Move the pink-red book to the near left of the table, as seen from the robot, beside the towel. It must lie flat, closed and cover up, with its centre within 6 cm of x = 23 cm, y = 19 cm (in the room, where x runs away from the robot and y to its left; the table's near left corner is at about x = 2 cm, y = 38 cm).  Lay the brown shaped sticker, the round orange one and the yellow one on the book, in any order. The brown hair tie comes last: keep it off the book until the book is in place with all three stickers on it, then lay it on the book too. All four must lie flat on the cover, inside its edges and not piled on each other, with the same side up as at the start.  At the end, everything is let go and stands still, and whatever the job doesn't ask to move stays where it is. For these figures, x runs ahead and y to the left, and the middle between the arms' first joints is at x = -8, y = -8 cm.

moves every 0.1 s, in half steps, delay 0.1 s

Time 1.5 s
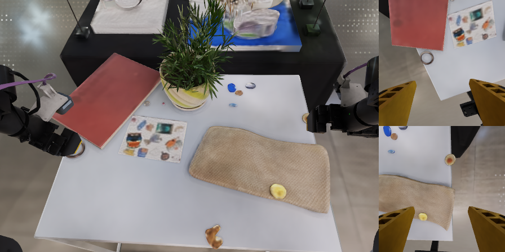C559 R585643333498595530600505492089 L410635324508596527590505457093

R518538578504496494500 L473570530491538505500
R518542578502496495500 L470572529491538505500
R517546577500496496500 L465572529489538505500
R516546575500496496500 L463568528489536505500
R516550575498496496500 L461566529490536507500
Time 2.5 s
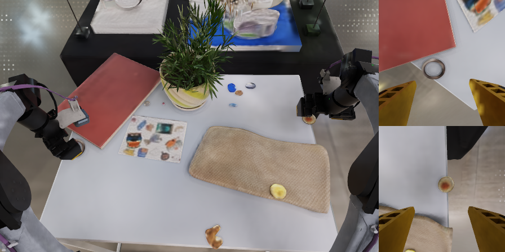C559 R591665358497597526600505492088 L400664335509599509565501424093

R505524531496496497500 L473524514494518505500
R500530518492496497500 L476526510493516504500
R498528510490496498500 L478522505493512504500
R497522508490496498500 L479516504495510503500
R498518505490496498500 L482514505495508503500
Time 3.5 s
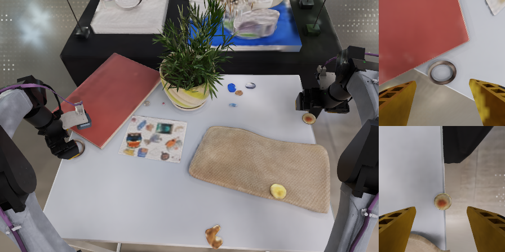C559 R594671368498596527600504493085 L396672339506600504554500416093

R493510490490496498500 L489502497
R493510490490496498500 L491502496
R493510490490496498500 L492502493
R493512490490496498500 L495502494
R493512490492496497500 L496502493
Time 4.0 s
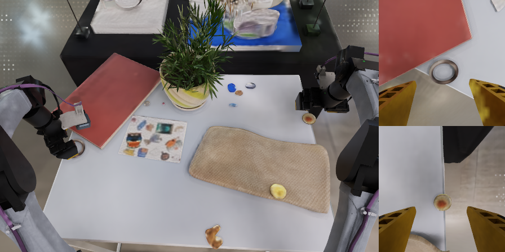C559 R594671368498596526600504493085 L395672340506600505553501415093

R495508491493498499500 L501500493
R499502494 L504500491
L503500489
L504500491
L502500495
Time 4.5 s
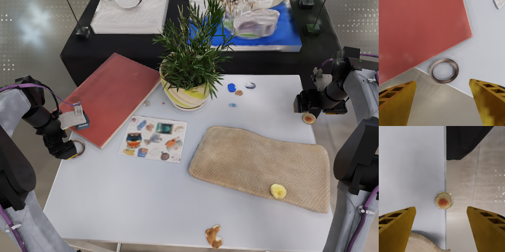C559 R593672366498597522600503495085 L394672339506600503553500415093

hold
hold
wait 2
R500512500 L499514498
R499526498 L500528496
R501538497 L500540496
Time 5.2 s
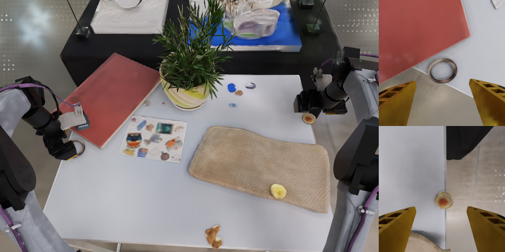C559 R593673366498597522600503495085 L394672339506600502553499415093

R501544497 L501548497
R503534505 L499546503
R503526510508500498500 L498538505
R502524508506500499500 L498532505
R502524508 L498530505
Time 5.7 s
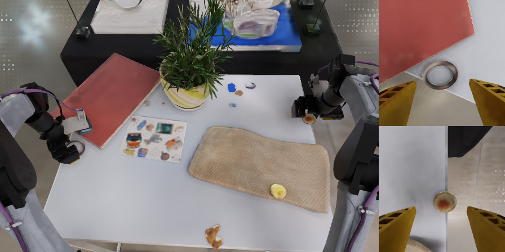C559 R593678365497598520600504495085 L395677337507600501553497415093

R503520510506500499500 L498532505
R502524508 L499534503
R502528504 L499534503
R502524504 L499528503
R502520504 L499522503
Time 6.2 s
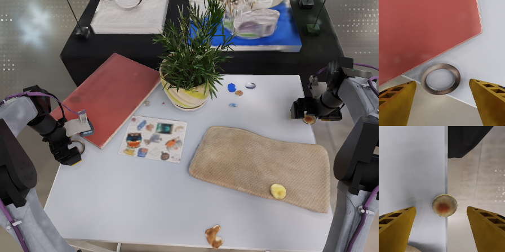C559 R593680365498598521600503495085 L395681338507600501553497415093

R501520502 L499516503
R500520500 L500516500
R500520500 L500514500
R501512502 L500514500
R502504504 L501510502
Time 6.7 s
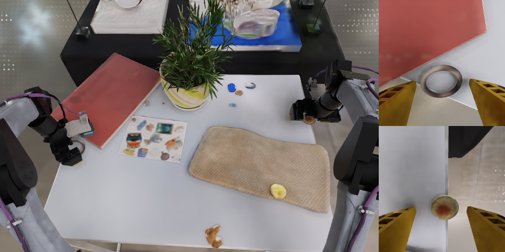C559 R593682365498598521600503495085 L394682338507600501553498415093

R502504504 L499508503
R500504504 L499508503
R502504504503500501460 L499508503503500501469
R502504504503500501460 L499508503503500501469
R504504503502500499473 L502508499500500500484
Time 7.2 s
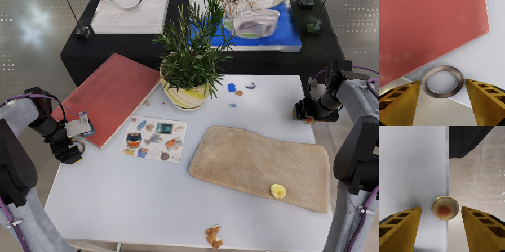C559 R592682365497597522600504495056 L394682338506600503553499415075

R503506501501500497492 L501506497500500500492
R502506499501500497493 L501506497500500500492
R504506498501502497494 L501506497500500500492
R504506500499502498494 L501506497
R496488497499502498504 L508488494
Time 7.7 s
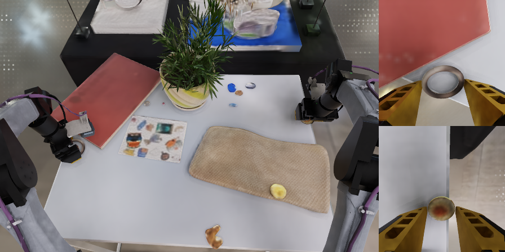C559 R592682366497597523600504495045 L394682338506600503553499415071

R487470496 L515470490
R458436492 L538438478
R430404487 L559404465
R433404487 L552406471
R452410489 L540420486
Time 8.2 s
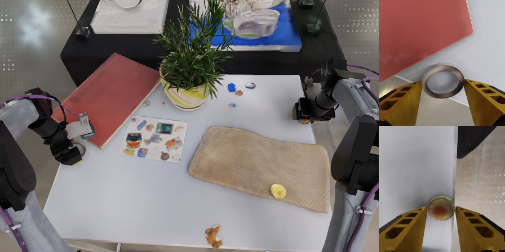C559 R588681366498598521600503496045 L397678335506600502553498415071

R484422490504506500500 L524450490
R501438488503508501500 L518470486
R505442488503508501500 L517472489
R506442490504506500500 L515472490
R506444495504506500500 L515472494
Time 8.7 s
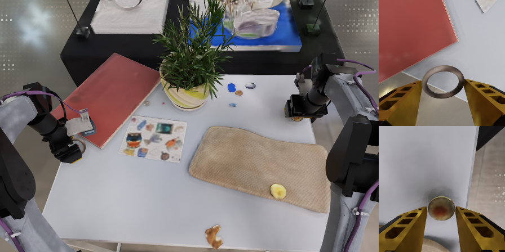C559 R582676365497598521600503498045 L400673334506600502553498415071

R504456498504504500500 L511476499
R500478500 L507484501
R499496503 L501494502
R500502504
R501502506
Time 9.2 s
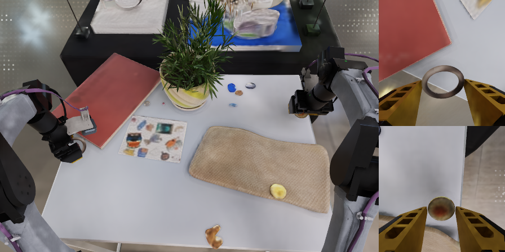C559 R583670364498597522600503495045 L401670333506600502553498415071

R499502507 L497500504
R499508503 L497500504
R498510501 L497500504
R498510501 L497500504
R498510501 L497500504
R498510501
R500510500
R500510500
R499510498
R499510498
R498510496
R498508496
R498510496
R481500476498494501500 L518496491500490500490
R462492457498488501500 L536494479500480500490
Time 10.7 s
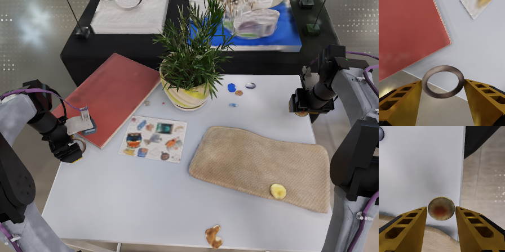C559 R583669364498597523600503495045 L401670333506600502554498416071

R446480440500484500500 L553490464500472500490
R438444449512478498500 L566488457503468501490
R432420463523476497500 L563488461504464503490
R450426485525480496500 L544494475504470503490
R452446482521480498500 L539500475503468501490
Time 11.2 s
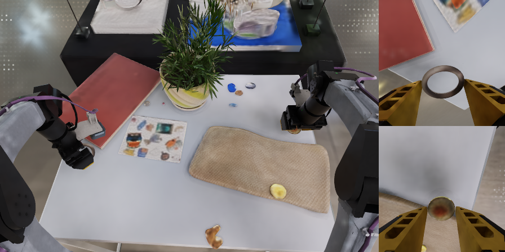C559 R573671349496599515600504503045 L412667326506600502565497424071

R449466470515480499500 L543504471503464501490
R438474449511478499500 L554504461501462502490
R448468468515480499500 L544500473504470503490
R448462473518480500500 L541502474504468503490
R448464468518480500500 L541506470504464503490
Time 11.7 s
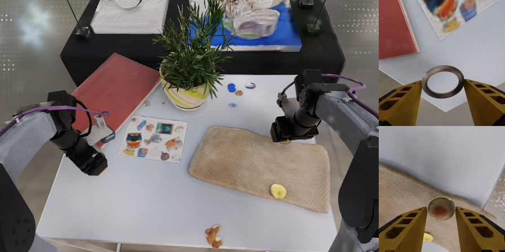C559 R564669340495599515599503514045 L421666320506600503577497436071

R439470452516478501500 L551508463502462504490
R449472466516482501500 L540506473502470504490
R448472468516482501500 L539504475504468503490
R447474467516480501500 L541508470504464503490
R439478451514478502500 L551510460502462504490
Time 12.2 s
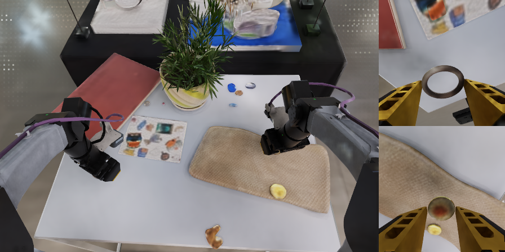C559 R554668330493599516597503524045 L430666314505600504586498450071

R450474465514482502500 L539508471502468504490
R450474465514482502500 L538506474504466503490
R448476464514482502500 L538508469504462503490
R439482446512480501500 L549510459502460504490
R450480460512484501500 L537508472504468503490
